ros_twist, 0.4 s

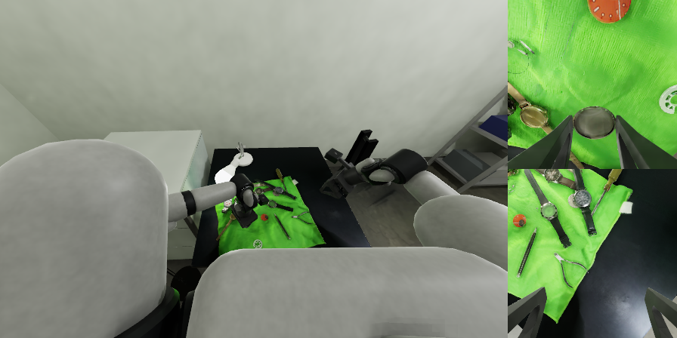R 444 -223 210, 39 34 -86, 67 -74 1, 89. L 377 98 45, 0 -1 -100, -83 -56 0, 38. Base. Camera 63 62 678, 70 0 -71, -1 -100 0

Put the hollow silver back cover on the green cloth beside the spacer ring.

right_twist: {linear: {x: 0.000, y: 0.000, z: 0.000}, angular: {x: 0.00, y: 0.00, z: 0.00}}
right_gripper: {position: 0.089}
left_twist: {linear: {x: -0.141, y: 0.005, z: -0.003}, angular: {x: -0.01, y: 0.00, z: 0.00}}
left_gripper: {position: 0.033}
cmd_vel: {linear: {x: 0.000, y: 0.000}, angular: {z: 0.000}}
